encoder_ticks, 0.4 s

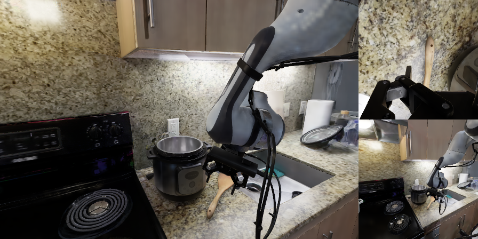R joints -7 17 12 -143 28 171 29, 511 39 113, 18 15 -97, 76 61 23, 85. Camera 98 382 490, 88 -41 -24, -43 -90 -2
1964,2245,2190,425,2364,3989,2374,85

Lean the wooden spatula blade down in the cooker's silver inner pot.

1907,2288,2255,432,2432,4054,2336,85
